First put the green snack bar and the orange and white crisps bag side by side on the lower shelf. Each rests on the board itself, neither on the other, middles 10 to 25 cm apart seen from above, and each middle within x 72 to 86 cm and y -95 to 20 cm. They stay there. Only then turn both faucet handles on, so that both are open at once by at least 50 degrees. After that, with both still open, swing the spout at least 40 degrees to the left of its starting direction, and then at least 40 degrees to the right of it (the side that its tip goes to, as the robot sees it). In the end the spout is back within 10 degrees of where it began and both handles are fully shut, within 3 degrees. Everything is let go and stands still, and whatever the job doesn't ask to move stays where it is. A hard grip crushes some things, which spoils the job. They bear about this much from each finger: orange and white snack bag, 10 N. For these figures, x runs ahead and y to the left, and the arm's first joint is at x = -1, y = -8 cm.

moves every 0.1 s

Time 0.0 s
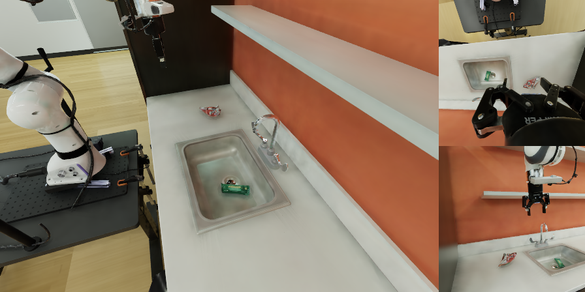C543 R443576450507599492474510596087e341495388

R505512509499505500500
R510525518499509501500
R518543532498515501500
R525555541497519502500
R531562546496522502500
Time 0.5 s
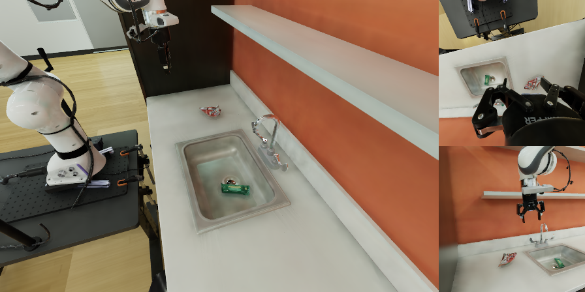C543 R446588458505599490488511599087e350495393

R535563549496523502500
R537563551496524502500
R538563552496524503500
R538562553497525503500
R539563554497525503500
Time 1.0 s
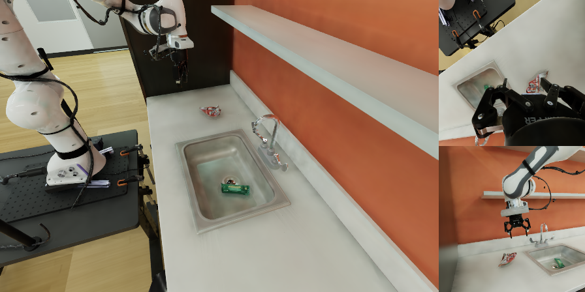C543 R455612474498599484517516597087e378500406

R538563555497525502500
R537564556496524502500
R536564555496524502500
R536563553496524502500
R532554545495520502500
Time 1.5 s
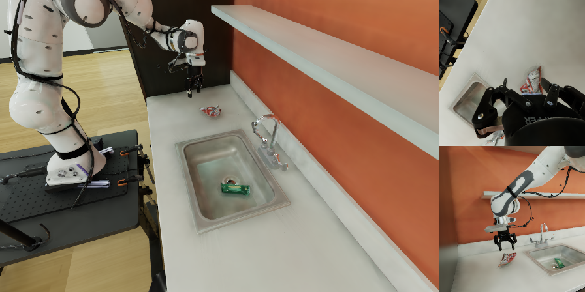C543 R465636493490598484545519588087e402516420

R529544537495517501500
R522526524496511501500
R516511514497507500500
R511500506497503499500
R508495502497502499500
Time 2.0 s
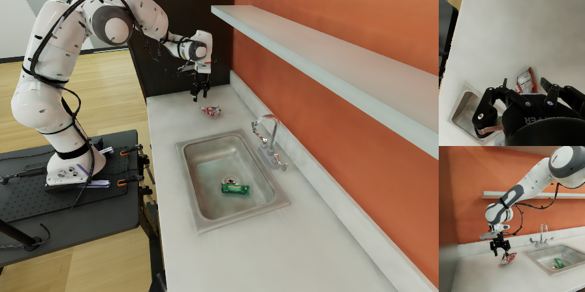C543 R470646500487598484554521582087e410528428

R505494500497501499500
R504496499497501499500
R503498499
R502501499
R501502500
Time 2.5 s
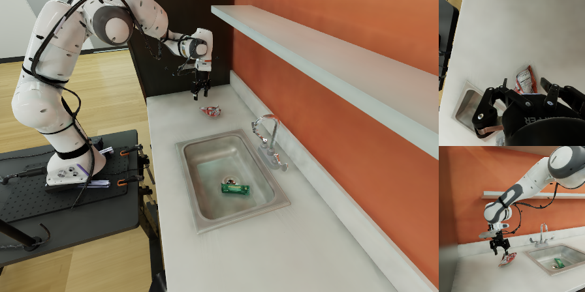C543 R471644500488597481555522581087e409529429

hold
hold
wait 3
R502511499
R503524498
R505536498500499500500
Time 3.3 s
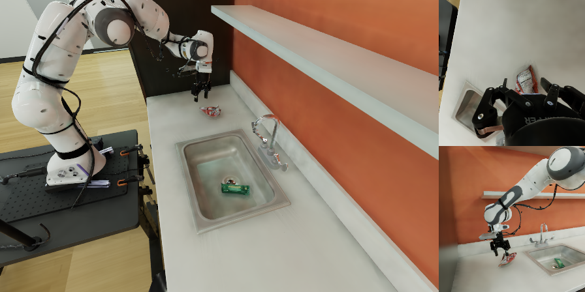C543 R472648499487597480555524580087e410531430

R508543500
R510541501
R511535501
R511526501
R511519501502498499500
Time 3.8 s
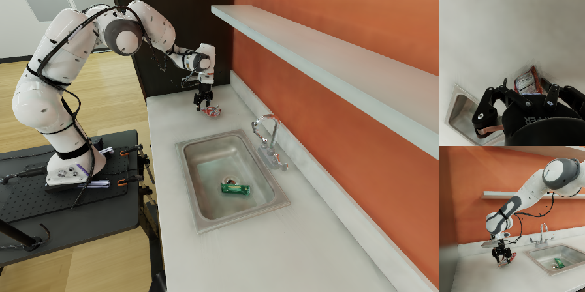C543 R474661497487597479555525580087e414537432

R509511503503498499500
R507506504503498499500
R505503504503498500500
R504502504502498500500
R503502503502498500500
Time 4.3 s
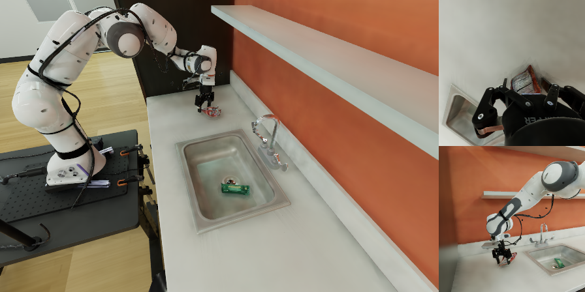C543 R475662497487597479555524580087e415539432

R502502503502498500500
R502502502
R501501502
hold
hold
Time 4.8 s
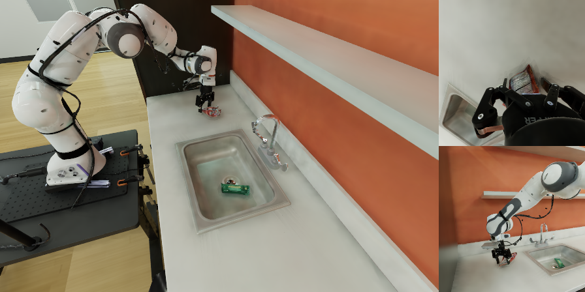C543 R476663498488597480554523581087e415539432

hold
hold
hold
R499500499501500500485
R499500499501500500485
R499500499500500501488
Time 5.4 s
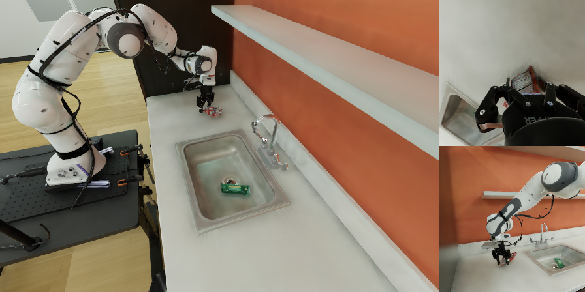C543 R476663498488597481554522581073e415539432

R498500498
R497501498
R497501498
R497501498
R498500498
R498500498
R498500498
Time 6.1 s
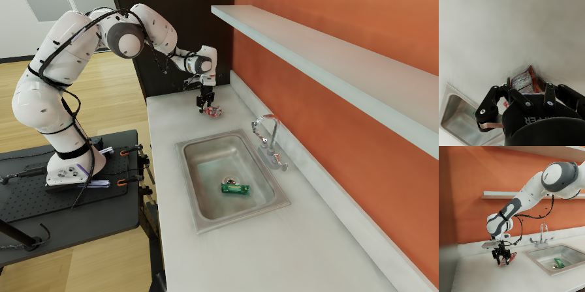C543 R476663498488597481553522581073e415539432

R498500498
R498500499
R498500499
R498500499
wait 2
R494489498
R490477497
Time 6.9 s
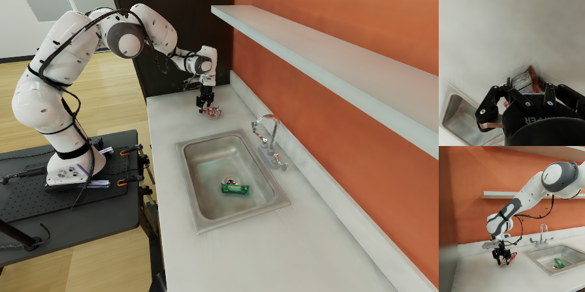C543 R475663498487597480553524581073e414538431

R486462491501497499500
R484448485502494498500
R486435468503485496500
R488427453504478494500
R492422442504472492500
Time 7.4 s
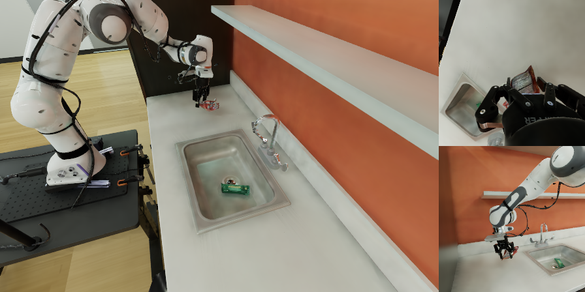C543 R471647491489598481541522589072e408525424

R496420437504468490500
R500417437502466488500
R502416439501465487500
R504415441500464487500
R506414443499464487500
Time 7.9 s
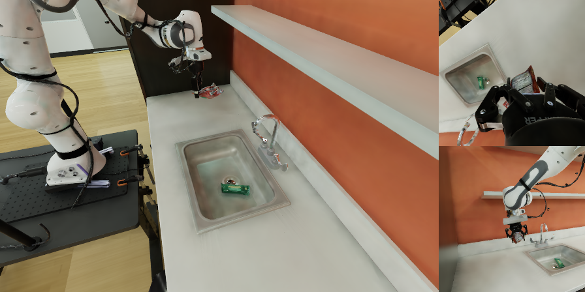C543 R473619469504598482503517598072e389504409

R507413445499465487500
R508413447499465487500
R507413451499467488500
R507412453499469488500
R508410457499472489500
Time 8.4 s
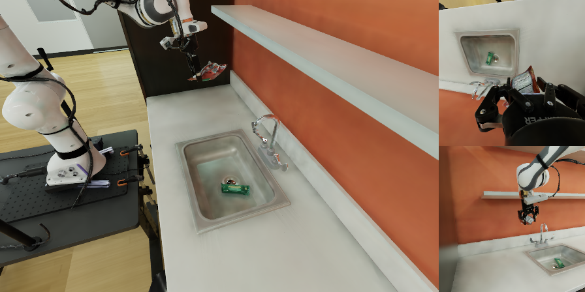C543 R477589450521597486465521591072e366495398

R508409459499474490500
R508408462498476491500
R508407465498478492500
R510404470497481492500
R512402474497484493500
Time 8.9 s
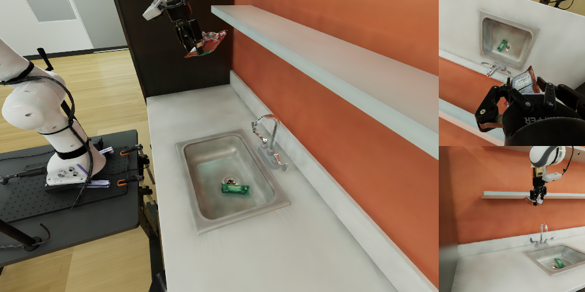C543 R480558436533594490443528577072e350494391

R516401478497485493500
R519402480497486494500
R537419491498489495500
R553435502499491496500
R561459512499494497500
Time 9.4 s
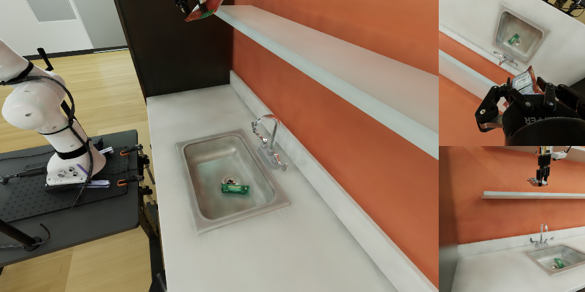C543 R487529429539592493434534567072e351494390

R565478518500497498500
R551488515
R535490509
R521487504
R512483501
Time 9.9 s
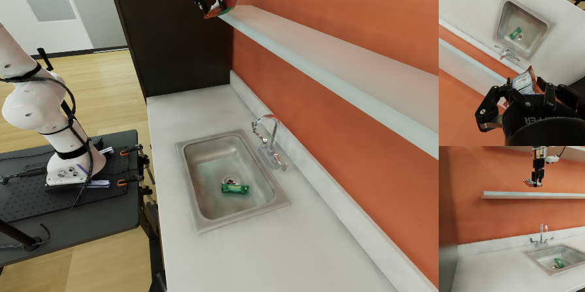C543 R499529433538592494432532566072e365495394

R508482500499500497500
R508483500499500497500
R507488500
R507494500
R505499500
